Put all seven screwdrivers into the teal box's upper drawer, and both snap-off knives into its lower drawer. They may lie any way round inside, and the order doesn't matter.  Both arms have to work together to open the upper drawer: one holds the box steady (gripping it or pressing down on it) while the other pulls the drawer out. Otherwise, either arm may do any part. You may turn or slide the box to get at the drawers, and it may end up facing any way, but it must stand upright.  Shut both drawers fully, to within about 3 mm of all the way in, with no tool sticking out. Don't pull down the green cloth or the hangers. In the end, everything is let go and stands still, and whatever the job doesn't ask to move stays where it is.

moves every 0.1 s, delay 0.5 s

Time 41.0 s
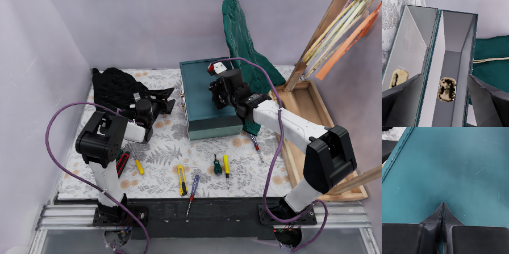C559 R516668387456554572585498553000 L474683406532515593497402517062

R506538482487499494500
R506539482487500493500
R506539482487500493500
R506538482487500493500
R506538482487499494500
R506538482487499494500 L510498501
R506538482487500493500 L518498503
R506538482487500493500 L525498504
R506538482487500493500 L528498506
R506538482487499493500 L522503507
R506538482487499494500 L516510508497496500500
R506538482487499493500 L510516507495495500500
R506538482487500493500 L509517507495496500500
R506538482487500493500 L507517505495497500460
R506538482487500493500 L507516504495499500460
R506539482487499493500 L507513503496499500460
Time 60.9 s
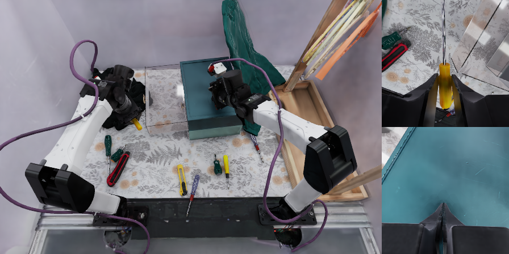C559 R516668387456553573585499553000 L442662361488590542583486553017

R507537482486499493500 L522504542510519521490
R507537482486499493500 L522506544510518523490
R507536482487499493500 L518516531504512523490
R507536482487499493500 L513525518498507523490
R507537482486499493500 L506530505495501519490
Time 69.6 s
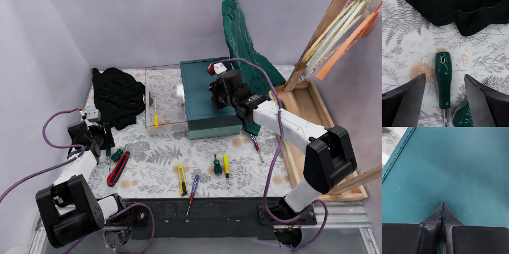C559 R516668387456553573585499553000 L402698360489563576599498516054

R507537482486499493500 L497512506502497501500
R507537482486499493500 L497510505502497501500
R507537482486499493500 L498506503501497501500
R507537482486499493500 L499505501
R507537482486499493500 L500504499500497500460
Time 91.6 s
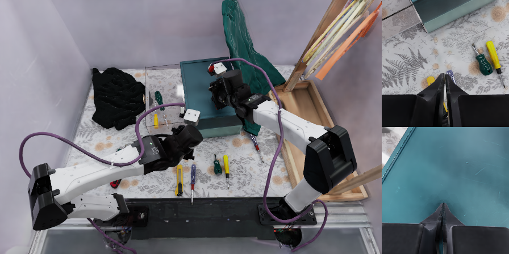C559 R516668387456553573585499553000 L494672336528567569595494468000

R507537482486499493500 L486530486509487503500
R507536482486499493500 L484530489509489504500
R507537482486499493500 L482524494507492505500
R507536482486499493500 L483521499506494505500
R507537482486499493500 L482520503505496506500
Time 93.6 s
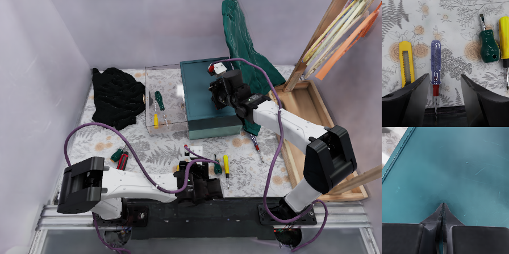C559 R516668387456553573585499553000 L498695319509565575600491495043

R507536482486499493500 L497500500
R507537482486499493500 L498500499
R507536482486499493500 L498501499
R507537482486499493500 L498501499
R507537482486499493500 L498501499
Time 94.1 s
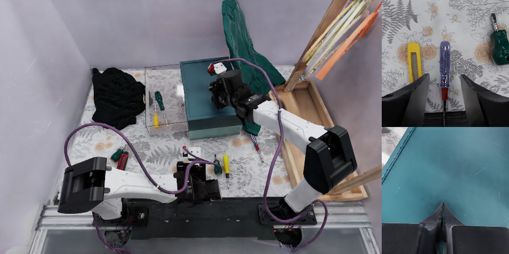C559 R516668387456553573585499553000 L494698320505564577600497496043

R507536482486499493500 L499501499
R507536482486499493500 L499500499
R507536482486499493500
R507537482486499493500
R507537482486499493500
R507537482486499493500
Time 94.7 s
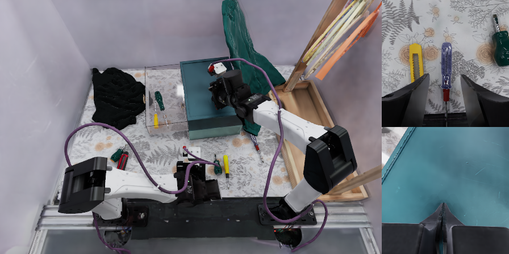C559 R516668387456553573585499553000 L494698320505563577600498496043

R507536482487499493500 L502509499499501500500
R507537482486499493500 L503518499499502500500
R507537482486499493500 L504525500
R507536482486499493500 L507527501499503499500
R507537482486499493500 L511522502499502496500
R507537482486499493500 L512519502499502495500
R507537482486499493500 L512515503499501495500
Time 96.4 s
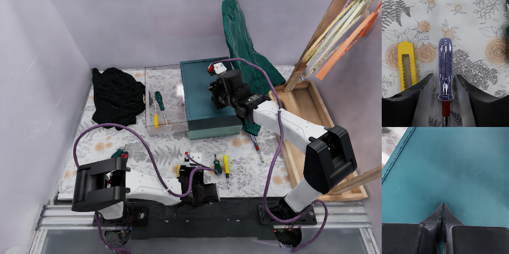C559 R516668387456553573585499553000 L494709321506562578600499493026

R507537482486499493500 L500477500496500500490
R507536482486499493500 L496461507495499500490
R507537482486499493500 L495445515495498499490
R507537482486499493500 L502451514496498496490
R507537482486499493500 L504466508497500497490
R507537482486499493500 L504485499
R507537482486499493500 L504493497
R507536482487499493500 L507491498499501497490
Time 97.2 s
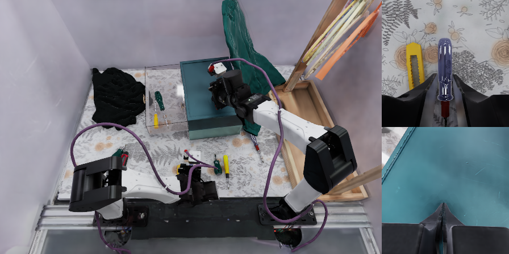C559 R516668387456553573585499553000 L492706322503564577600503494021

R507537482486499493500 L509491499499500496490
R507537482486499493500 L509490500500500496490
R507537482486499493500 L509491500500500496490
R507537482486499493500 L505495500500500497490
R507537482486499493500 L502498499
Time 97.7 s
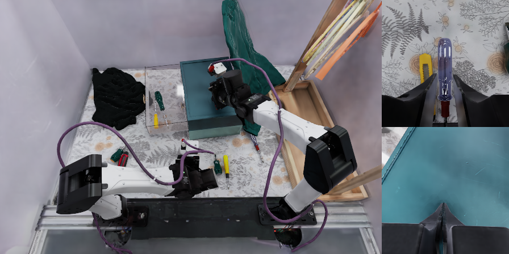C559 R516668387456553573585499553000 L490698325501566576600503496021

R507536482486499493500
R507536482486499493500
R507536482486499493500
R507536482487499493500
R507537482486499493500
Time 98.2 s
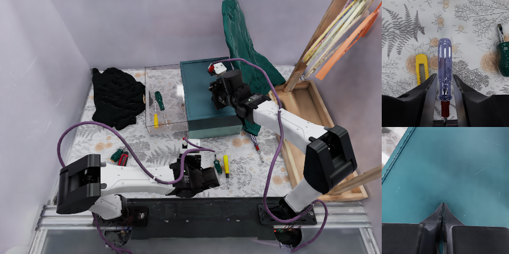C559 R516668387456553573585499553000 L492696325503566575600501495021

R507536482486499493500
R507537482486499493500
R507537482486499493500 L497490506500499500490
R507537482486499493500 L495480511499498500490
R507537482486499493500 L491465519497497501490
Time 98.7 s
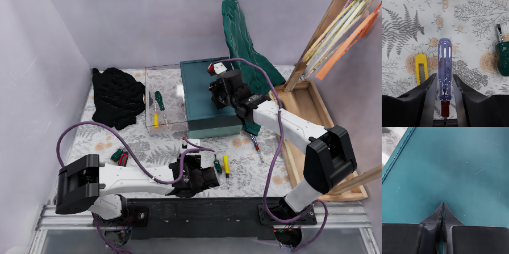C559 R516668387456553573585499553000 L492696325504566575600500495021

R507537482486499493500 L488453525496496501490
R507537482486499493500 L484449527495497504490
R507537482486499493500 L481451525494498506490
R507537482486499493500 L479454524493499508490
R507537482486499493500 L478456524493500509490
R507536482487499493500 L478462525493501509490
R507536482487499493500 L480470526494503510490
R507537482486499493500 L482483530494505511490
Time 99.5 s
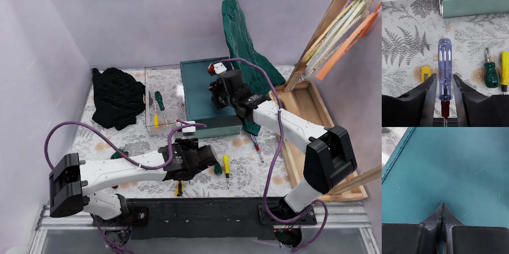C559 R516668387456553573585499553000 L491679334502567574600494503021

R507537482486499493500 L485491534495507512490
R507537482486499493500 L488494537497508511490
R507537482486499493500 L492498541499510510490
R507537482486499493500 L495501545502512509490
R507537482486499493500 L499503548504512507490
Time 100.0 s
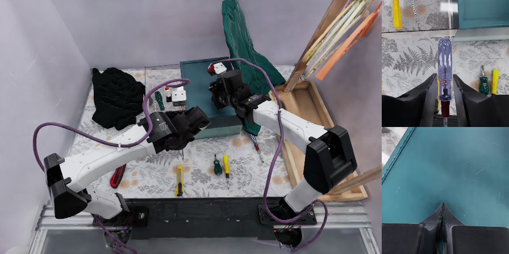C559 R516668387456553573585499553000 L485659346498569572600496508021

R507536482487499493500 L502504553506513505490
R507537482486499493500 L504506555507514503490
R507537482486499493500 L504508556508515502490
R507537482486499493500 L504511556508515499490
R507537482486499493500 L504516555507516498490
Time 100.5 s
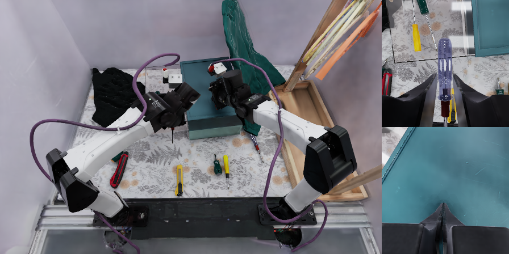C559 R516668387456553573585499553000 L478656359493571570600507503021

R507536482486499493500 L505518555507516496490
R507537482486499493500 L505520555507516490490
R507537482486499493500 L506521554507516484490
R507537482486499493500 L508530544505508486490
R507537482486499493500 L511538535502500489490
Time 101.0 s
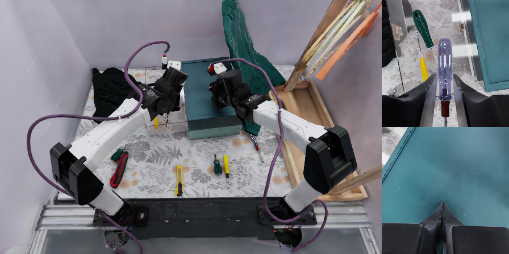C559 R516668387456553573585499553000 L475656376499566575599510492021

R507536482486499493500 L515539524501497494490
R507537482486499493500 L515539515500496496490
R507537482486499493500 L512535509501495498490
R507536482487499493500 L509530507502495499490
R507537482486499493500 L506527507502495500490
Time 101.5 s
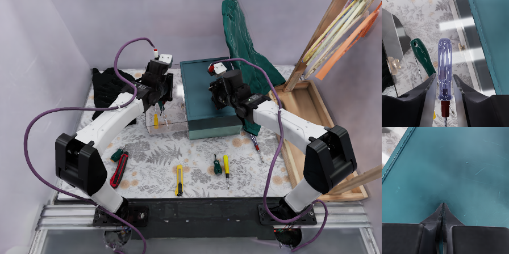C559 R516668387456553573585499553000 L470664393512563577599500485021

R508537482486499493500 L504525507502495500490
R507537482486499493500 L502523507502496501490
R507537482486499493500 L503521507502496501490
R507537482486499493500 L503518506502497500490
R507536482486499493500 L503518506
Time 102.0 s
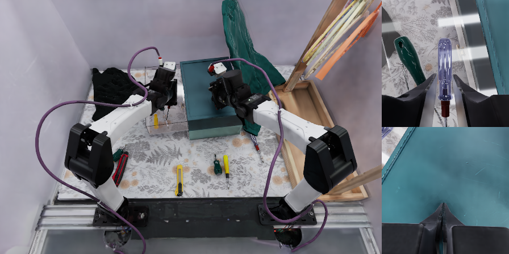C559 R516668387456553573585499553000 L473675395510565575599498489021

R507536482487499493500 L503519505
R507537482486499493500 L503520506
R507537482486499493500 L503518506
R507536482486499493500 L503515506
R507536482487499493500 L503512505
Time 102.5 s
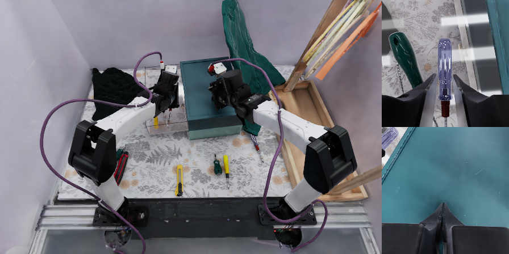C559 R516668387456553573585499553000 L473680395506565575600499494021

R507537482486499493500 L503511505
R507537482486499493500 L503511505
R507537482486499493500 L503511504
R507537482486499493500 L502510504
R507536482486499493500 L502506503
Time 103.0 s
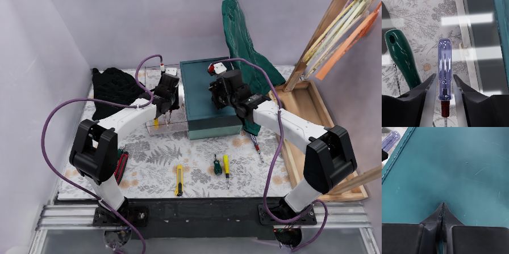C559 R516668387456553573585499553000 L473683395505566575600499494021

R507536482487499493500 L502500503
R507536482486499493500 L501497503
R507537482486499493500 L501497501
R507537482486499493500
R507536482487499493500
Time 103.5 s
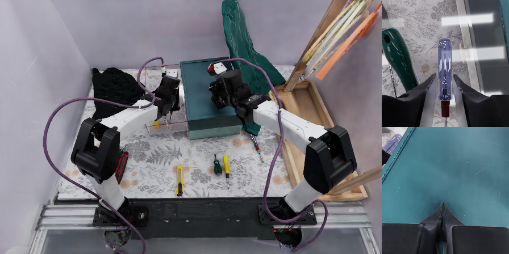C559 R516668387456553573585499553000 L474686396505565576600499495021

R507537482486499493500
R507537482486499493500 L499500499500500501514
R507537482486499493500 L500500499500500501513
R507537482486499493500 L500500499500500501512
R507537482486499493500
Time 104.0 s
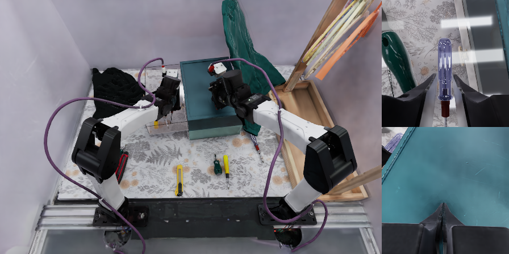C559 R516668387456553573585499553000 L474685397505564577600498495021

R507537482486499493500 L499489498499501500500
R507537482486499493500 L499478498
R507536482486499493500 L500465488497504497500
R507537482486499493500 L502450480495506494500
R507537482486499493500 L504445470494508491500
R507537482486499493500 L507446463493509489500
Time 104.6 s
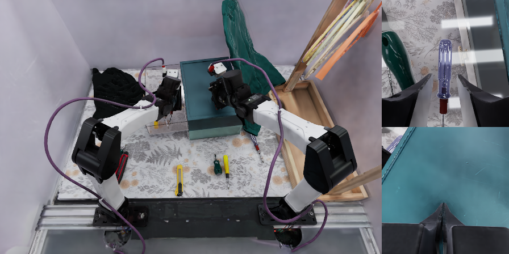C559 R516668387456553573585499553000 L474685397505564577600499495033

R507537482486499493500 L510457458495506489500
R507536482486499493500 L514469454495502491500
R507537482486499493500 L516477454496499492500
R507537482486499493500 L521484452498495494524
R507537482486499493500 L518491453501489496524
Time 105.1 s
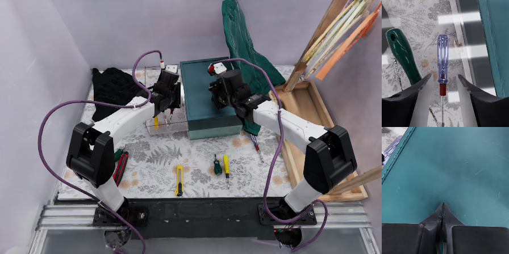C559 R516668387456553573585499553000 L475675392510566574599496491033

R507536482486499493500 L514495456502485499517
R507536482486499493500 L513498458503483499500
R507537482486499493500 L510499461504481498500
R507536482486499493500 L507501464504481498500
R507537482486499493500 L507505464501485496500
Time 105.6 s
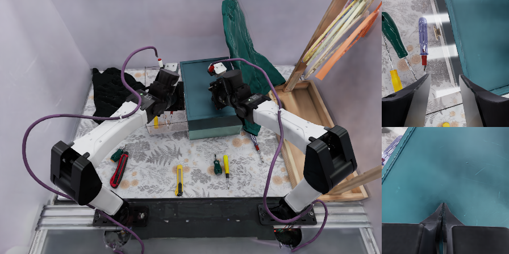C559 R516668387456553573585499553000 L482663378519565574598485489047

R507537482486499493500 L508508466499489494500
R507537482486499493500 L508512467497493492500
R507537482486499493500 L510517468493499490500
R507537482486499493500 L513520469490504487500
R507536482486499493500 L517522469487507487500
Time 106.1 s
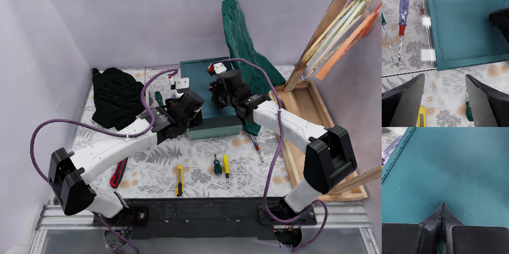C559 R516668387456553573585499553000 L494662361512561579598481500056

R507537482486499493500 L524523468485509486500
R507536482486499493500 L529523466483508488500
R507537482486499493500 L531525464481506491500
R507537482486499493500 L530527465480504495500
R507537482486499493500 L528532465478501500500
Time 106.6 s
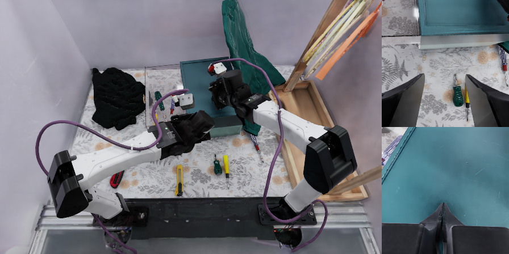C559 R516668387456553573585499553000 L499668349516564576596472504056

R507537482486499493500 L526530465477499504500
R507536482486499493500 L524526467478498505500
R507537482486499493500 L520524470480497505500
R507536482487499493500 L512525474482497506500
R507537482486499493500 L507522477484497506500
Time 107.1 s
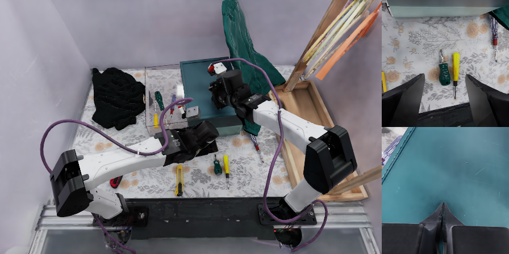C559 R516668387456553573585499553000 L509677338528574562593462503056

R507537482486499493500 L504513483488498504500
R507536482486499493500 L501510488492498503500
R507537482486499493500 L499509493494499502500
R507537482486499493500 L499510495496500502500
R507537482486499493500 L499512496496500502500
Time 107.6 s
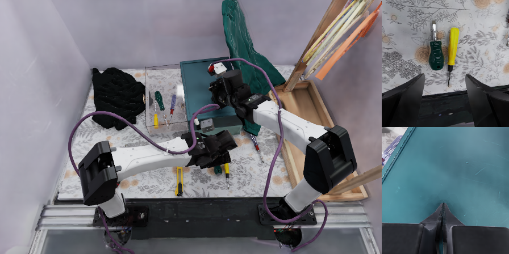C559 R516668387456553573585499553000 L518688328523586545594469512056

R507536482487499493500 L499514496496500502500
R507537482486499493500 L498515496496500502500
R507537482486499493500 L497517496496500502500
R507537482486499493500 L496517496496500503500
R507537482486499493500 L496514496496500503500
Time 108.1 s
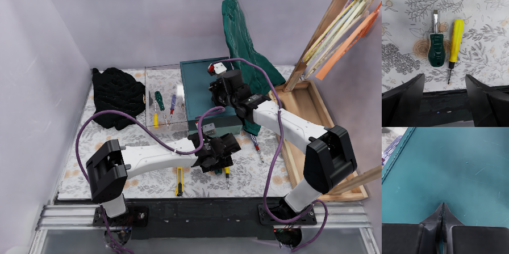C559 R516668387456553573585499553000 L519692326520589541594471516056

R507536482487499493500 L496511496496501503500
R507537482486499493500 L495509495497501502500
R507537482486499493500 L495508495497501502500
R507537482486499493500 L494508495497501503500
R507536482486499493500 L494506496497500503500
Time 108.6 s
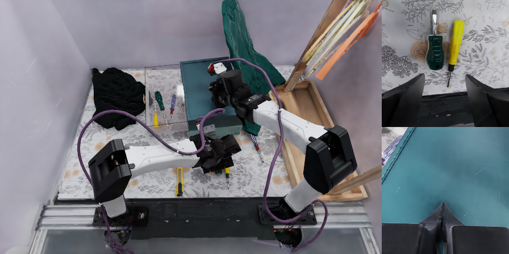C559 R516668387456553573585499553000 L520695326521589541594471516056

R507537482486499493500 L495506496497500502500
R507537482486499493500 L495506496497500502500
R507537482486499493500 L495505496498500503500
R507537482486499493500 L496504497
R507537482486499493500 L496502499
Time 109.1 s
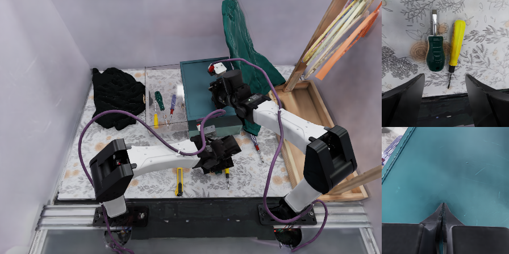C559 R516668387456553573585499553000 L521696326521589540594471516056

R507537482486499493500 L498500500
R507537482486499493500
R507537482486499493500 L501498501
R507537482486499493500 L501498501
R507537482486499493500 L502498502
